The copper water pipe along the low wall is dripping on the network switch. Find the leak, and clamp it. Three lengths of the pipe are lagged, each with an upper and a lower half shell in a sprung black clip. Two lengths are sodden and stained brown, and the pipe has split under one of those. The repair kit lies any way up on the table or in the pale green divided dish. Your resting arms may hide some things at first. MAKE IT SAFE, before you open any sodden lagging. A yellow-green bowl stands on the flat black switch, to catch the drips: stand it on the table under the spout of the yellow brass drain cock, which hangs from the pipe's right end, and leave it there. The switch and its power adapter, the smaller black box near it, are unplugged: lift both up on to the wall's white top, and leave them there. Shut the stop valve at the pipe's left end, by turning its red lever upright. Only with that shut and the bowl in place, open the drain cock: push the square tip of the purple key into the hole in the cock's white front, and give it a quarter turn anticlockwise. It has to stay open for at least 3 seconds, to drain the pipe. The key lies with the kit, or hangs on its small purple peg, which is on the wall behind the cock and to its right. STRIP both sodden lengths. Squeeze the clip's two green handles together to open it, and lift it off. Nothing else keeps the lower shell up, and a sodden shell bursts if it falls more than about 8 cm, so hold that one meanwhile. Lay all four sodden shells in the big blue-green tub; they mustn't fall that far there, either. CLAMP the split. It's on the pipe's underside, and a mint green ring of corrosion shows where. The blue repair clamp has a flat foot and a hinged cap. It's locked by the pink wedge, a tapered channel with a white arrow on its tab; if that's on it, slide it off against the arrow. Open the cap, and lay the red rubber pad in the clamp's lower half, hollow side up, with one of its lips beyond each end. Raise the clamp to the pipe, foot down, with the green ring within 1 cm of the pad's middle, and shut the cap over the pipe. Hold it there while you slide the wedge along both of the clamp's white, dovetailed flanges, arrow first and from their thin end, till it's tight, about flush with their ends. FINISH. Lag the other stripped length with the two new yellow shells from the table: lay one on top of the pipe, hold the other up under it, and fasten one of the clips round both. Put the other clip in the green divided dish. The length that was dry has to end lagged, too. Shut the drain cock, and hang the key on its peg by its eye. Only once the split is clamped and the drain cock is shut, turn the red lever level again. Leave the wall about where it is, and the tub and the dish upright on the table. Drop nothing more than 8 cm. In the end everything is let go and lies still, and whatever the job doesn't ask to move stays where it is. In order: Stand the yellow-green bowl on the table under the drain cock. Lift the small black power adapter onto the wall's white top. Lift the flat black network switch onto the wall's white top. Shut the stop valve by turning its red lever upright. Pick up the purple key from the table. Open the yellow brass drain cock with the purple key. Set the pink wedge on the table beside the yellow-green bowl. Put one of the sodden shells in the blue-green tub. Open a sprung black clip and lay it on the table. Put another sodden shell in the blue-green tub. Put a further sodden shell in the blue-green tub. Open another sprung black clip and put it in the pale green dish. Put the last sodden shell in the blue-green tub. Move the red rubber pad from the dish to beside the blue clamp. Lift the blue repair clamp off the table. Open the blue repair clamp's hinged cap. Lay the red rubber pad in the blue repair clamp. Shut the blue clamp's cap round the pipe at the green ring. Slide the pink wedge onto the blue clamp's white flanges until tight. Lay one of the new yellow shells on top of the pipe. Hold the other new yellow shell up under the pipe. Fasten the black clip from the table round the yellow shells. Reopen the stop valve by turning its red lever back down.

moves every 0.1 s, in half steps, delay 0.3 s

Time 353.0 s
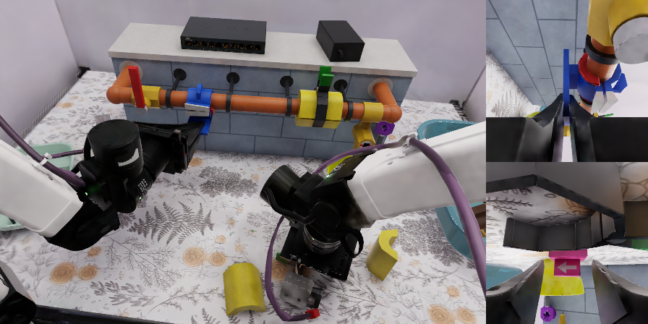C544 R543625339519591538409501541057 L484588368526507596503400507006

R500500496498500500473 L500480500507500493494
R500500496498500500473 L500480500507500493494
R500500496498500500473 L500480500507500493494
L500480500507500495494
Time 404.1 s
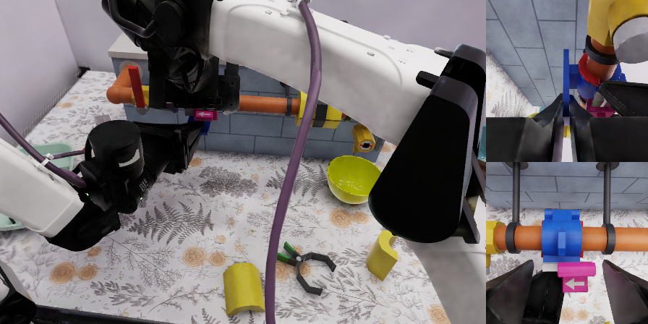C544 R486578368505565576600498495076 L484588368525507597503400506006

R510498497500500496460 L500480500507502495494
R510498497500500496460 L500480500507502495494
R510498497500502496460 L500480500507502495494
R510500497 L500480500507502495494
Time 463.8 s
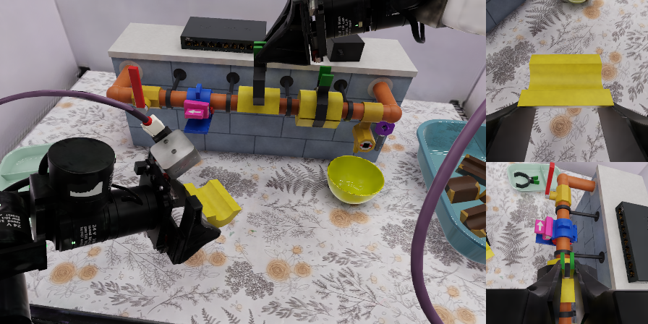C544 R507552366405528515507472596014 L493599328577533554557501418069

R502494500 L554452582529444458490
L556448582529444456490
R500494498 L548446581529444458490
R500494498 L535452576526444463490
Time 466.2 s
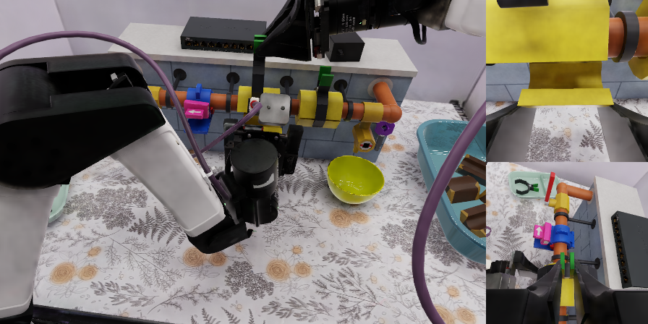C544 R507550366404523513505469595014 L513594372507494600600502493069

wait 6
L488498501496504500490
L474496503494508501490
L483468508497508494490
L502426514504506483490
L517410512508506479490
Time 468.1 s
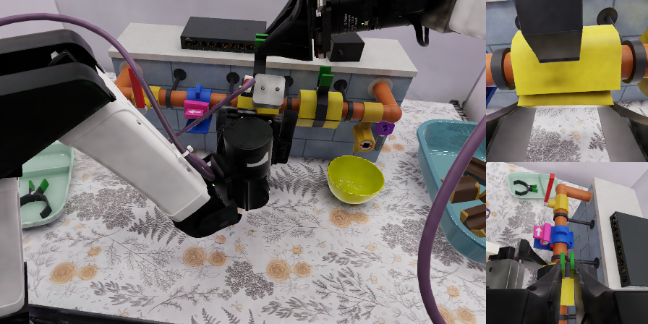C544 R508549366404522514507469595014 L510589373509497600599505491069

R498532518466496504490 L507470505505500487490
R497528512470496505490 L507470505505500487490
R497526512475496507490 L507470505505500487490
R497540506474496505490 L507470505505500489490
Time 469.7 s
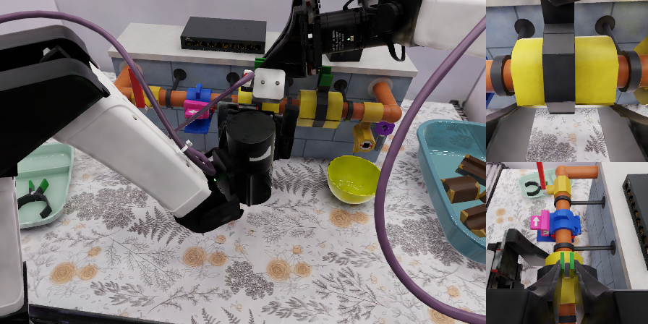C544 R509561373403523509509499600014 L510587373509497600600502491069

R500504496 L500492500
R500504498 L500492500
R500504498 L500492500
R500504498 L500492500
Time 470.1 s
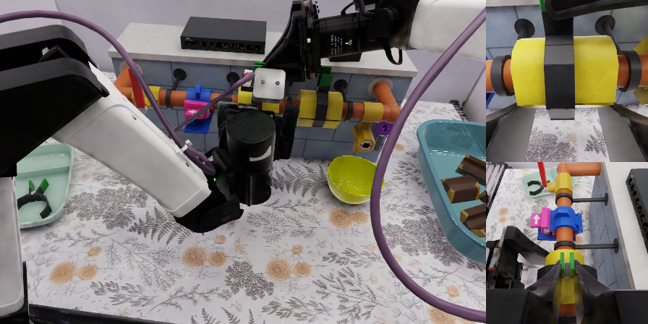C544 R508563373403523508508502600014 L510587373509498600600502491069

R500504498 L500492500
R500504498 L500492500
R500504498 L500494500
R500504498 L500494500
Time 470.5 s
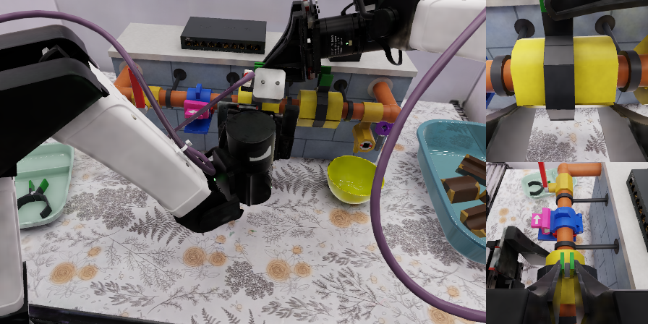C544 R508563373403522507508502600014 L510587373509498600600502491069

R500504498 L500494500
R500504498 L500494500
R500504498498500500540 L500494500
R502504500498500500540 L500494500
R502504500498500500540 L500494500
R500492502502500500513 L500494500
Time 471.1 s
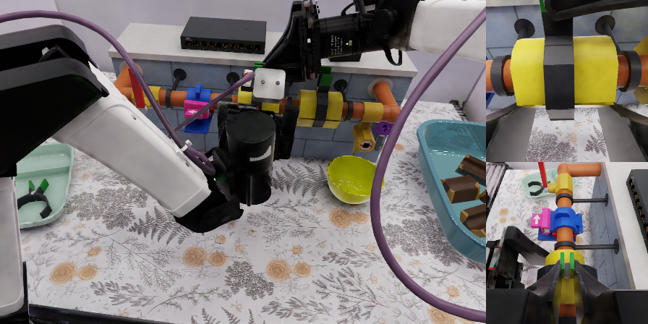C544 R508563373403522507508502600016 L510587373509498600600502491069

R498488504504500502509 L500494500
R498488504504500502505 L500494500
R498488504 L500494500
R498488504 L500494500
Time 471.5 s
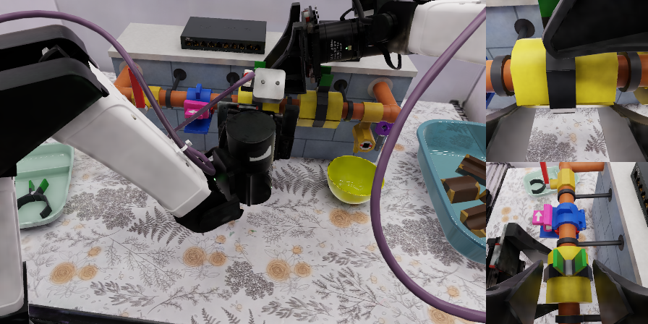C544 R509565372403523507508505600061 L510587373509498600600502491069

R498488504 L500494500
R516460498508500501500 L500494500
R531430492510500503500 L500494500
R547418491510500503500 L500494500
R558416483508498501500 L500494500
R558418465506496501500 L500494500
R553422450502494502500 L500494500
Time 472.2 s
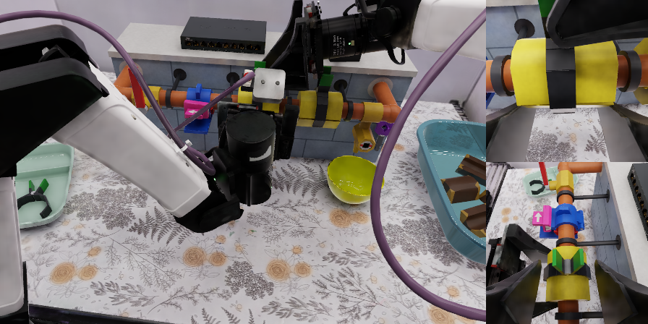C544 R510563373403523508509504600063 L510587373509498600600502491069

R542444445498494500500 L500496500
R534458450498494500500 L500494500
R522472461498494500500 L500496500
R513482470498494502500 L500496500
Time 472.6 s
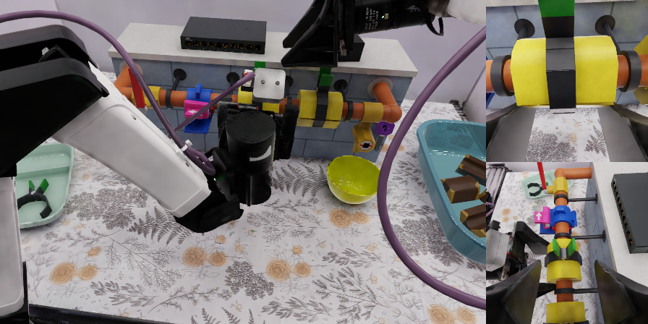C544 R519553372403523510511502599063 L510587373509498600600502491069

R505482477500494502500 L500496500
R504480479504494504500 L500496500
R504480483504496504500 L500496500
R502480486504496504500 L500496500
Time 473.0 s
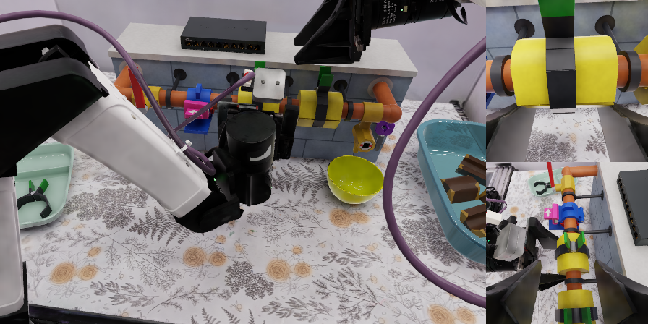C544 R522551369403524509510505599063 L510587373509498600600502491069

R502482486504496504500 L500496500
R503484488 L500496500
R501488492 L500496500
R502494498 L500496500
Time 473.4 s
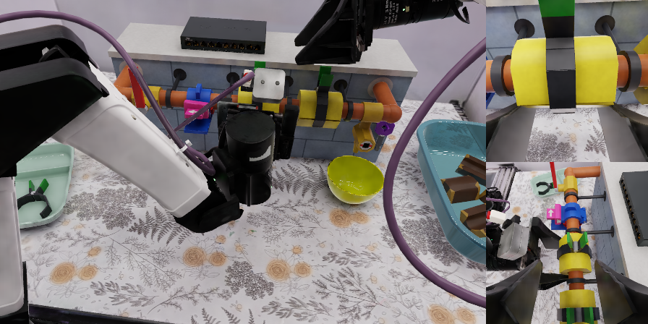C544 R522550368403523508509505600063 L510587373509497600600502491069

L500496500
R500502504 L500496500
R498504504 L500496500
R498504504 L500496500
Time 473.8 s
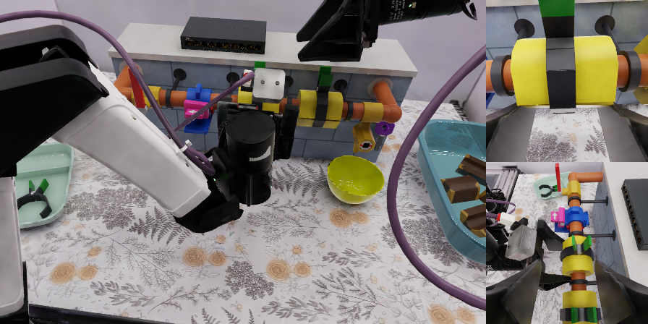C544 R523548366403522507507503600063 L510587373509497600600502491069

R498504504 L500496500
R498504504 L500496500
R498504504
R498504502
R498506502 L500496500
R500506502 L500502500500500500524
R500504502 L502506498500502500524
R498506502 L502506498498502500523
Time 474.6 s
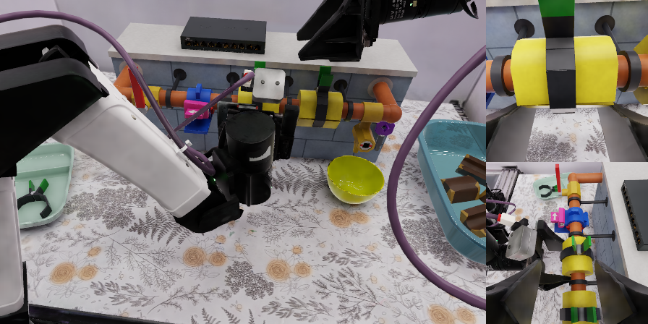C544 R523548366403522507507502600063 L510587373509497600600502491069

R500504502 L498526502494498505510
R500504502 L498528502494498505510
R500504502 L498528502494498505510
R500504502 L498528502494498503510
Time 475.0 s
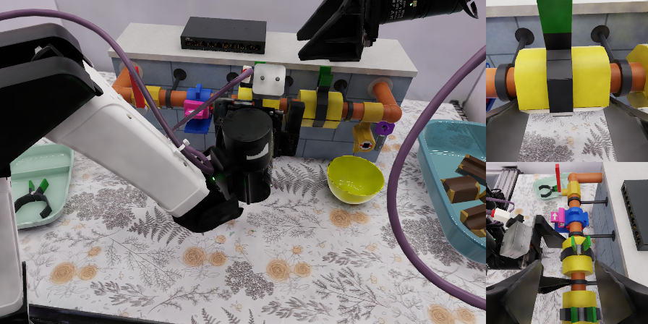C544 R523548366403522507507502600063 L511585373510495599599501490082

R500504502 L494528505494498503505
R500504502 L487552489493496505500
R500504502 L483572472491498507500
R500504502 L479580458491500507500
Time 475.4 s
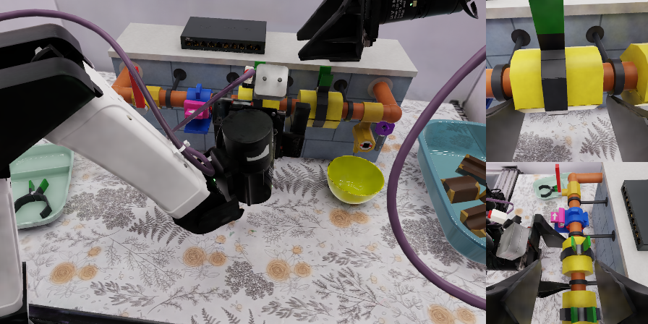C544 R523548366403522507507502600063 L512584372512494599599501488091

R500504502 L478590446489500511500
R500504502 L481598426482510522500
R500504502 L493602406478524533500
R500504502 L494594394474538537500
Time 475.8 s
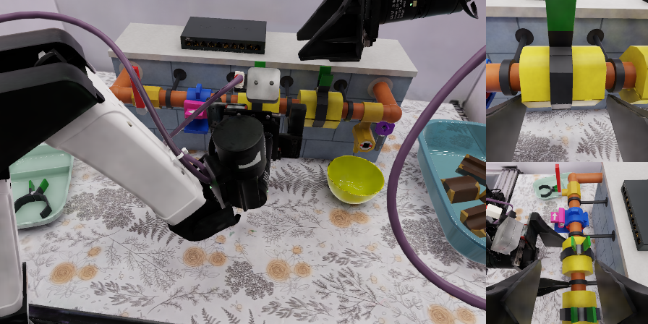C544 R523548366403522507507502600063 L511583370512491599599496487091

L486586395474544537500
L479590402471550544500
L479598404469554548500
L467600421470546552500
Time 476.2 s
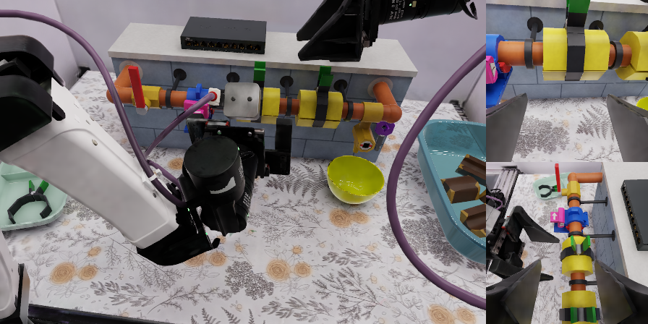C544 R523548366403522507507502600063 L506582359517491598598490482092

L452604435470536554500
L429604460472518556500
L411602478474504555500
L400600491474494557464
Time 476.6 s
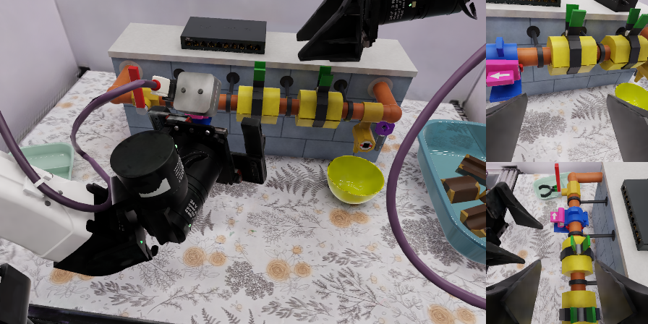C544 R523548366403522507507502600063 L499574349534490593593486465092

L401600497472492558464
L408582503472492556474
L414566508472490554500
L436574517472490554500
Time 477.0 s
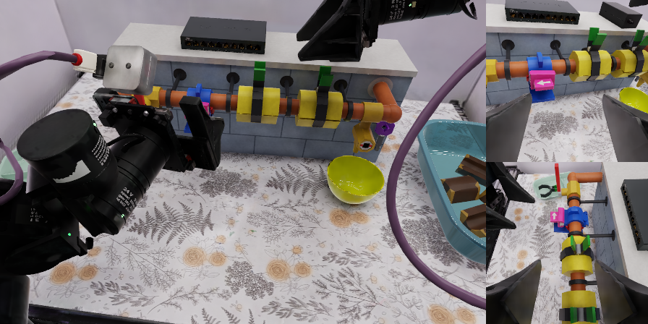C544 R523548366403522507507502600063 L486567347534488593592483465082

L459578527470490552500
L483592542470488550500
L496596553467488548500
L502594556467486544500
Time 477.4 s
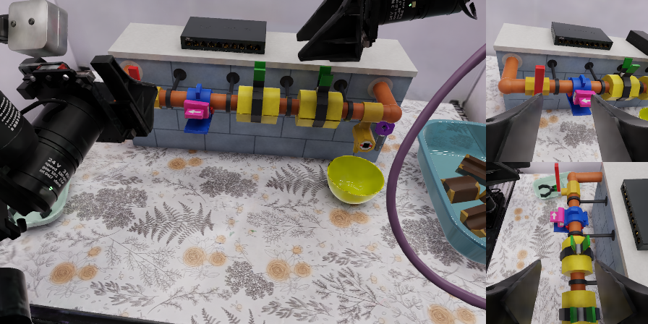C544 R523548366403522507507502600063 L465555349520484597595480477056

L502590556468486540500
L513590539470494536500
L517588524471500531500
L523584511471504529500
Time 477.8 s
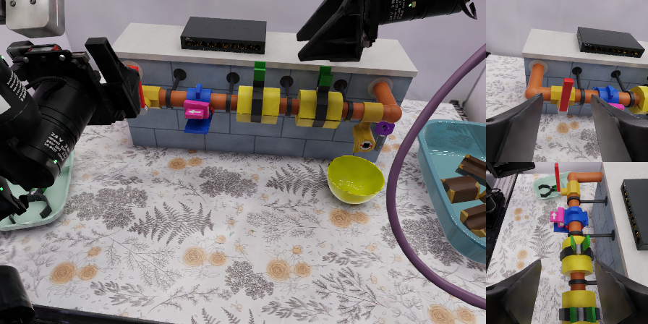C544 R523548366403522507507502600063 L458555355508487599599486491056

L525586509471506529500
L525586509471506529500
L525588509469506530500
L523584507471506528500
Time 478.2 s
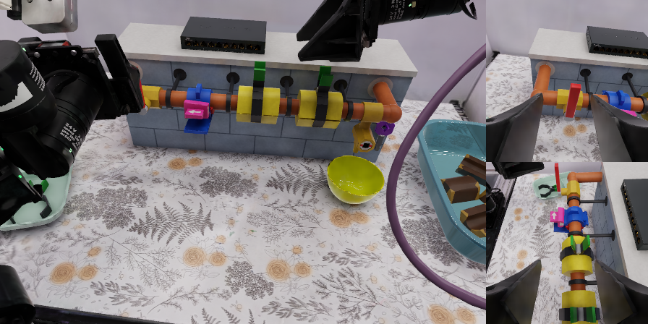C544 R523548366403522507507502600063 L457556359504488599599489495056

L519578504473506525500
L512560501478504521500
L506542497485504514500
L502528496491502509500
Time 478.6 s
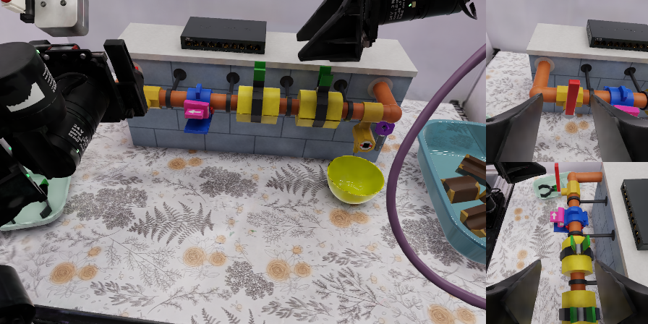C544 R523548366403522507507502600063 L458558359504491600600492495056

L502518496493502505500
L500514496494500505500
L500508498
hold
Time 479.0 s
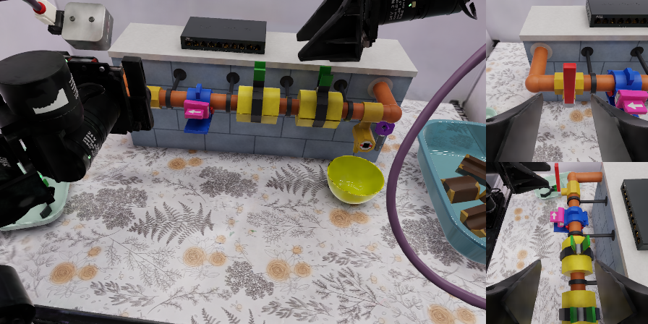C544 R523548366403522507507502600063 L460565360506500600600500494056

L496496500
L496496500
L496496500
L496496500
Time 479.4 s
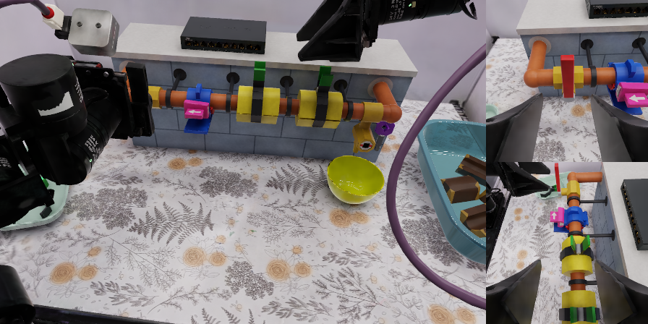C544 R523548366403522507507502600063 L460567360507503600600502493056

L498496500
L498496500
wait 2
L504494518502502498500
L508492535
L512492549
L512486555
L513488539504504498500
L506488521506504495500
L503478510507502493500
L503480506506502495500
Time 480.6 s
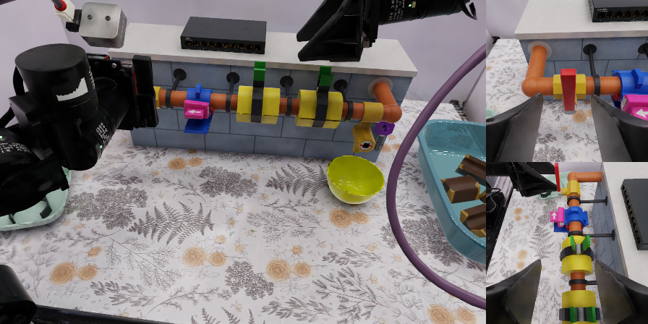C544 R523548366403522507507502600063 L460568365505504600600503494056

L501486506
L501486506
L501486506
L500488504
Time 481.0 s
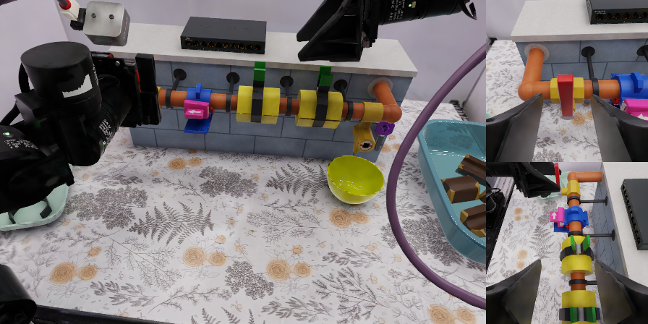C544 R523548366403522507507502600063 L461568367507504600600502493056

L500492504
hold
hold
hold
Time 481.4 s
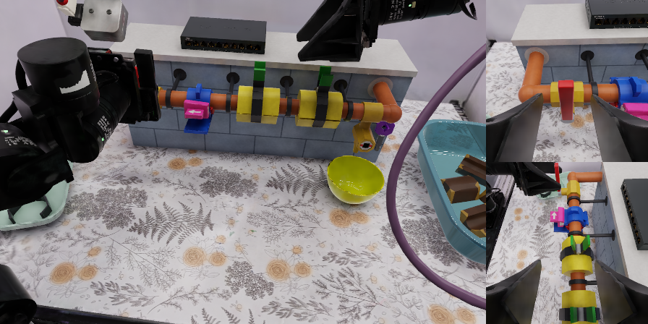C544 R523548366403522507507502600063 L461566367507503600600501493056

L500502500500500500460
L500502500500500500460
L500502500500500500460
L500504500500500502482
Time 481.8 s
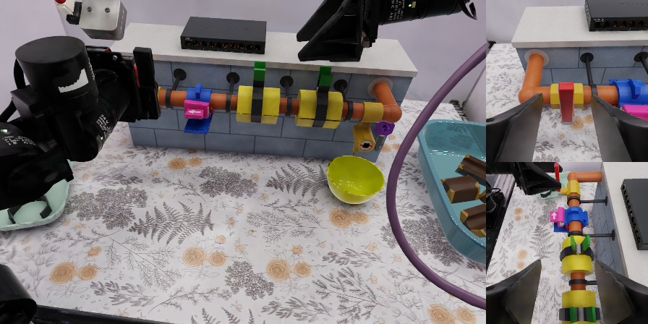C544 R523548366403522507507502600063 L461566368507502600600501493050

L500504500500498502486
L500504500498498502486
L500504500500498502486
L500504500
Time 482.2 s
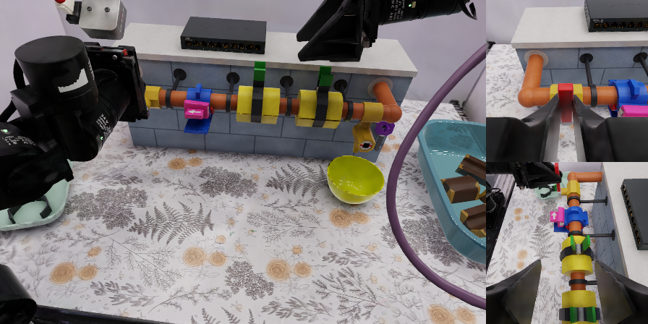C544 R523548366403522507507502600063 L461566368508502600600500492014

L502504500
hold
hold
hold
L500504500
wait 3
L502504500
L502504500
L502504500
hold
L491524495494500487490
L481544492487500475490
L469548492486498449490
L463552492484498429490
L463550494485500419490
L465548494486500413490
L467554494484500411490
L471556495484500411490
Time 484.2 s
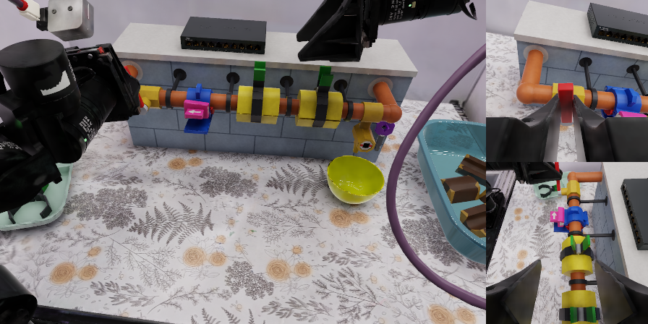C544 R523548366403522507507502600063 L458566368508500600596474492014

L475564495482500410490
L477570495482500410490
L481572494481500406490
L485572494481500406490
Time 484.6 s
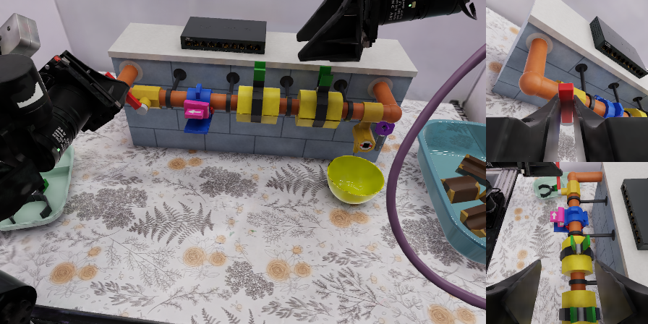C544 R523548366403522507507502600063 L453569368508499600576436494014

L491570491481500406490
L495568489481500406490
L499562488484502417490
L501556488486502429490
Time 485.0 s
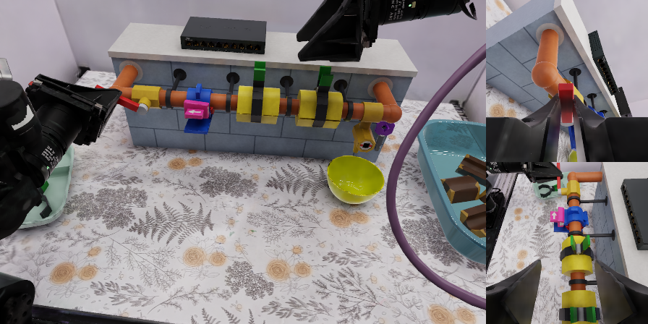C544 R523548366403522507507502600063 L449574368507499600541409496014

L503528494491504453490
L506502499497504470490
L506504501494504487490
L506502501497504488490
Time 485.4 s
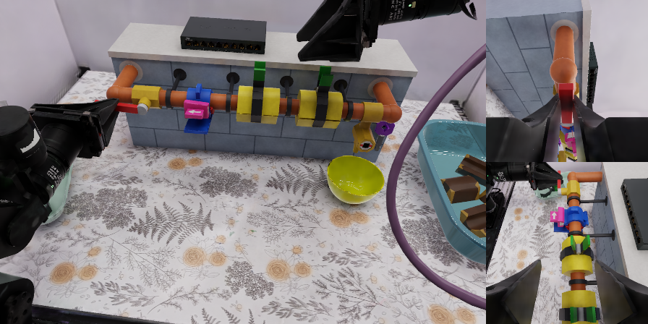C544 R523548366403522507507502600063 L448579369506500600504400500014

L506502501497504488490
L506502499497504488490
L506500499497504488490
L506498499497504488490
L506502501497504488490
L506502501497504488490
L506502501497504488490
L506498499497504488490
L506498499497504488490
L506500499497504488490
L506502501497504488490
L506502501497504488540
L506502499497504488540
L506498499497504488536
L504494498499502494500
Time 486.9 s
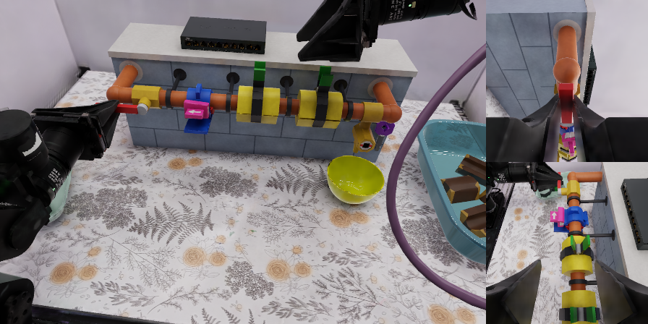C544 R523548366403522507507502600063 L448579369506500600500400500015

L502496498
hold
hold
L501508490496500504500
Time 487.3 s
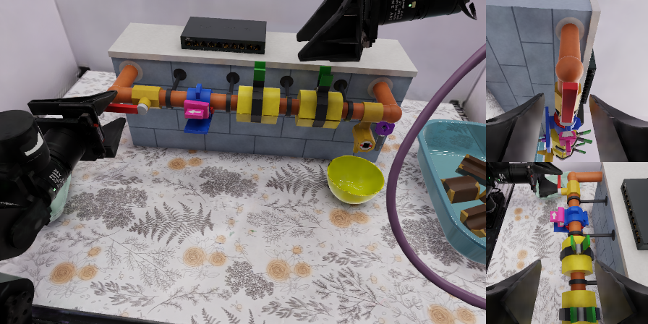C544 R523548366403522507507503600063 L449580369507501600494400502053

L499510478495498507500
L498508466497498508500
L496516462495498513500
L498534462487498514500
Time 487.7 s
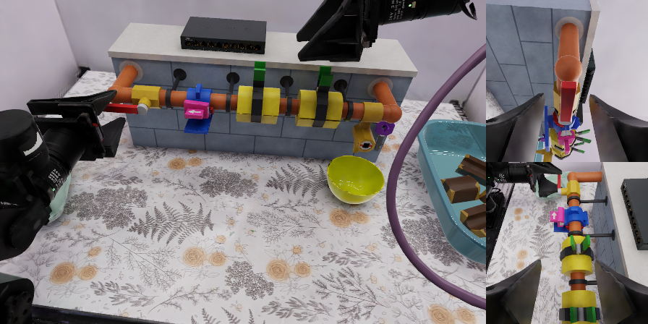C544 R523548366403522507507503600063 L449580368507502600494400502053

L496546464483498514500
L496554466478498515500
L496560468473496513500
L497562470469496514500
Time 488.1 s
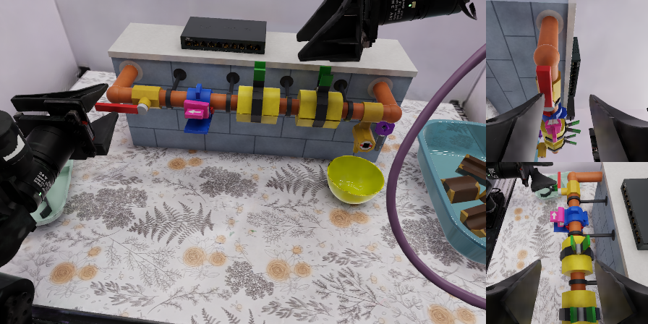C544 R523548366403522507507503600063 L448573362508496600495400496053

L497556470469498514500
L493546477473496511500
L494542479475496511500
L497536488481498508500
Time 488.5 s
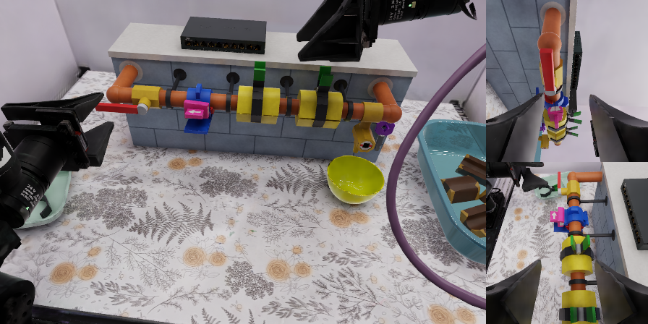C544 R523548366403522507507503600063 L448574356508500600496400500053

L497526494487498508500
L498520500491498505500
L498512502494498505500
L498508502
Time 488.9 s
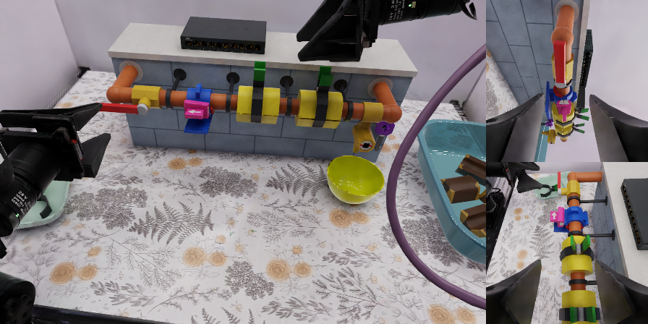C544 R523548366403522507507503600063 L448577353508508599499400508053

L498506502
L498506502
L498506502
L498506502
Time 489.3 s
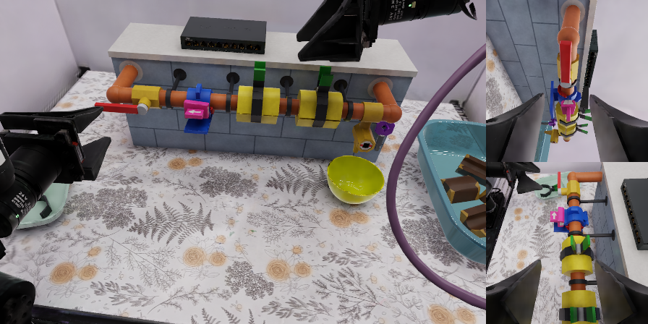C544 R523548366403522507507503600063 L448578353508510599499401510053

L498506502
L498506502
hold
hold
hold
